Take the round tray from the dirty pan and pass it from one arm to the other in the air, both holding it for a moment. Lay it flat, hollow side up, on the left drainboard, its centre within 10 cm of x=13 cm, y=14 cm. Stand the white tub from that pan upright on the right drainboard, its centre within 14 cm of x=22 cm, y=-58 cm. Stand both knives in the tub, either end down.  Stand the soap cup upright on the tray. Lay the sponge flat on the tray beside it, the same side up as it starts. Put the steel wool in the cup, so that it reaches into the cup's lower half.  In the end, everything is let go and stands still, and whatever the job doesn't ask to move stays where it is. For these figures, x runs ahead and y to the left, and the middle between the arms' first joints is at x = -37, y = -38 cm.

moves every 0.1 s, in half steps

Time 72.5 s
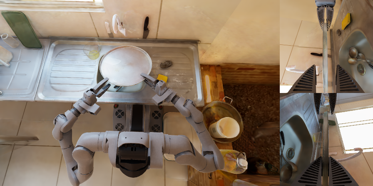C570 R505719362423508564502401515017e600744234 L455720350561514578500598482057e410741210

L535502549
L525500538
L514496525
L506496513502498499460
L502498506502498499460
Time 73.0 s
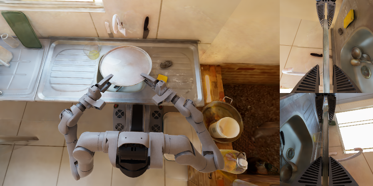C570 R505719362423508564502401515017e600744234 L459720357560513579500599483029e409745217

L501498502500500500462
L500500500500500500482
L499500498500500500482
L499500498500500500482
hold
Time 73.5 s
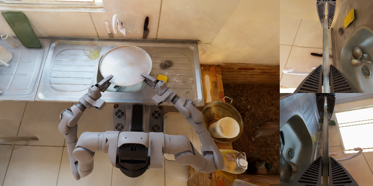C570 R505719362423508564502401515017e600744234 L459720357560513579500599484019e409746217

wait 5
R502500499500500500538
R502500499500500500538
R500500500500500500531
R503500501500500500507
hold
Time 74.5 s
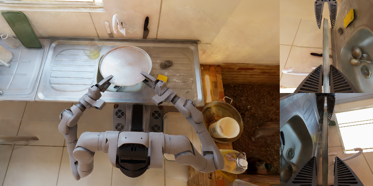C570 R505719362423508564502401515053e599743232 L459720357560513579500599483019e409745216

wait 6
R513498487
R527496474
R563502454494504506500 L484498495500496500490
R594504442489510512500 L465498490500494500490
R619520452481524525500 L427498478501488502490
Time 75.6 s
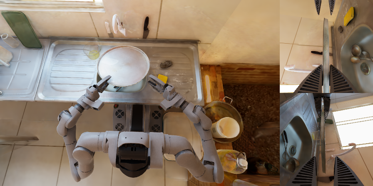C570 R521716354426506567508402517053e594740218 L454719356557513581500599484019e410744213

R630530468474534536500 L395498467501482502490
R638530478473538540500e419452381 L378502462501478502490
R640530479473540538500e430444401 L376502461501476502490
R640532479473540538500 L374502462501476502490
R640530479473540538500 L374502462501478502490
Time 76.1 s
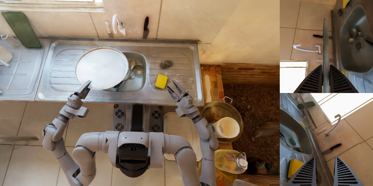C570 R555721348450501587547417528053e576730193 L423718347540513591499599486019e417736201

R643530480473540538500 L369508467501476502490e512474473
R642530478473540538500 L369512472501476502490
R642532478471540539500 L366524483499474503490
R638532478471540539500e464480480 L365532492499474503490
R634532477473538538500e472494490 L366538502497474503490
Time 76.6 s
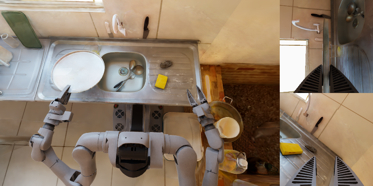C570 R591727343481511598581446522053e568720184 L390723342519514597500599486019e419735199

R634526479475538538500 L368542508497474503490
R634526479475538538500 L383556515499476503490
R632532478473538538500e537498509 L397566521499478503490
R632534478473538538500e555508520 L444578527501488502490
R630528480475538540500 L478584528
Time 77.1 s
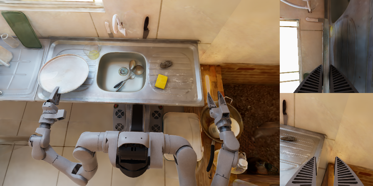C570 R626733337508530595598481498053e575718186 L367740346503517599499599483019e419743208

R613524484477532533500 L497568522
R597524487480526528500 L499550515
R565520491485516520500e558506536 L498534507
R540516493489510512500e538516532 L499530503
R515504501496504506500 L499518503
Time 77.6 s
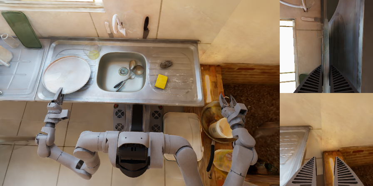C570 R644737334517544588598498482053e590717192 L367750349503515599499599485019e422748213

R505500503 L498512501e503498495
L498510501e502496493
L496508499
L494508500
L494508500
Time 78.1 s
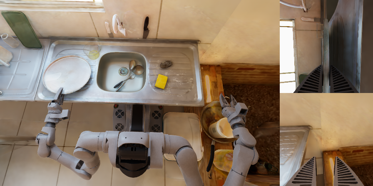C570 R645737334517545588598498482053e591717193 L367750349503515599499599485019e422748213

L496508499
L497506499
L497506499
L498504501
hold
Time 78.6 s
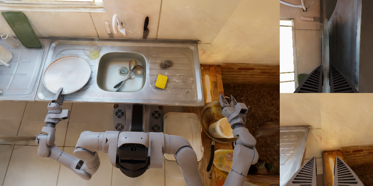C570 R645737334517545588598498482053e591717193 L367751349503516599499599484019e421748213

hold
hold
L501504496491498499522
L501508489481498500522
L503502476477500501520
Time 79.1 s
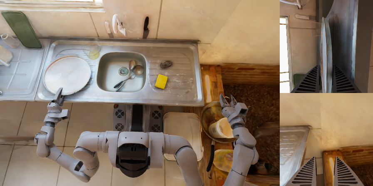C570 R645737334517545588598498482053e591717193 L366753347501525597500597475038e420745210

L502504468473502501500
L501504460475502502500
L501502453480502502500
L503500459484500501500
L502498468487500500500
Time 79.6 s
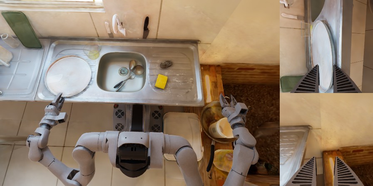C570 R645737334517545588598498482053e591717193 L366755337501543590499590457039e415734200

L503496484
L503496495
L504496499
L504496499
L504496499
L502496499
L503496501
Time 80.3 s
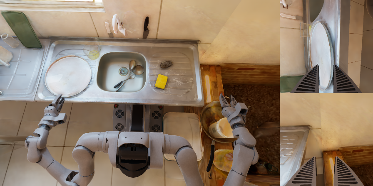C570 R645737334517545588598498482053e591717193 L366755336501544590499590456039e415732199

hold
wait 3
L501480497
L500460494
L519442500496502493500
L539432510494502487500
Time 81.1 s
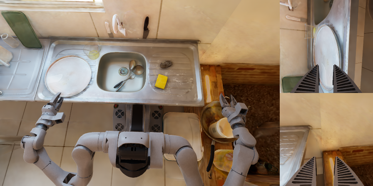C570 R645737334517545588598498482053e591717193 L369745336504545589502589455039e411727197

L578456533488504477500
L609484550484506465500e441434492
L624496558482508459500e428430505
L622504557481510460500
L625502560481510462500
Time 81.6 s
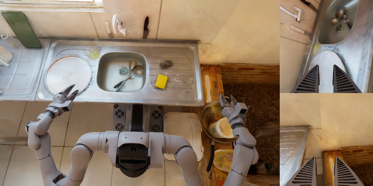C570 R645737334517545588598498482053e591717193 L398740348525551582526578443039e397716199

L626500562481508462500e418470558
L626496562483508461500e418472571
L625500560483508461500
L624496563484508463500
L622490565486508463500
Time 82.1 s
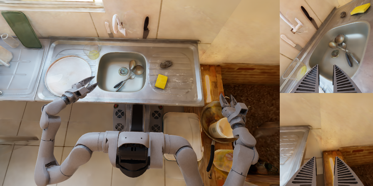C570 R645737334517545588598498482053e591717193 L431740363550550571546554430039e380712219

L619490568486508463500
L615488569486508463500e455494618
L617488567486510465500e462486622
L617492562486510469500
L617490554486516475500
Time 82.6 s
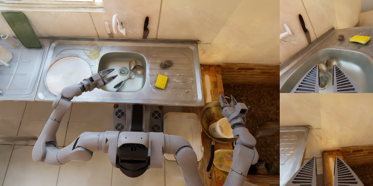C570 R645737334517545588598498482053e591717193 L464740376572539557552525418039e371712248

L617490548487520479500
L606486541491522486500
L597480533495524491500
L588478526497526497540
L581472524498528501540
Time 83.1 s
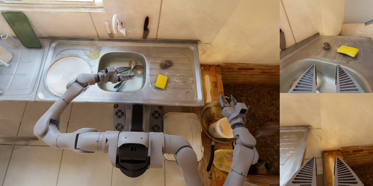C570 R645737334517545588598498482053e591717193 L492744378587538533533506406066e372707279

L583470517497532503540e540534615
L586476512498534507540e554538619
L592486497497540509534
L596492490496544514517
L587490488499542515505
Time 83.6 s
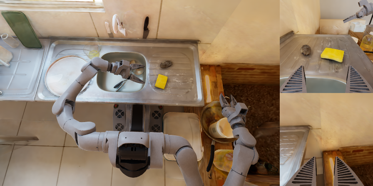C570 R645737334517545588598498482053e591717193 L514747374588547498497500400119e386711308

L577490485501540516500
L554492491502528512500
L535488499504518507500
L516496503504508505500e516468524
L504498507e501476510
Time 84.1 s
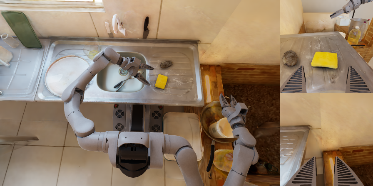C570 R645737334517545588598498482053e591717193 L524747370582554480478498402119e398706323

L497494511
L498498507
L500500506
L499500504
hold
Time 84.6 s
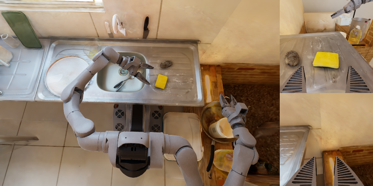C570 R645737334517545588598498482053e591717193 L524746371582554482479499402119e398705324

hold
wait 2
L514514498
L530528494500502500500
L547546489500506500500
L556556490e536510520
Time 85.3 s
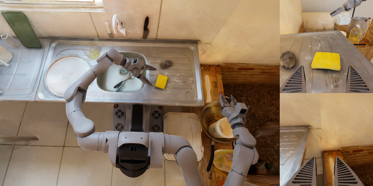C570 R645737334517545588598498482053e591717193 L530753370582554480477499403119e401706326

L549546490e528504516
L536522494
L528514495
L525514494
L513512496500502500495
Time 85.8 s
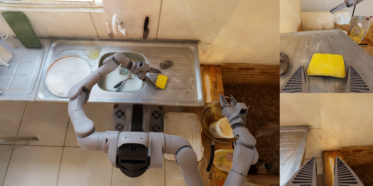C570 R645737334517545588598498482053e591717193 L538758368582554480476500403118e406708328

L504510499500502500495
L500506500500500500490
L500506500500500500490
L498506501501500502490e499492503
L498504501501500502490e499492503
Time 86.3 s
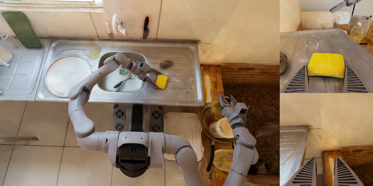C570 R645737334517545588598498482053e591717193 L539759368582554479476500403102e407708328

L498498501500500500490
L499498498498500501490
L499500498498500501495
L499500498498500501495
L500500500500500500495
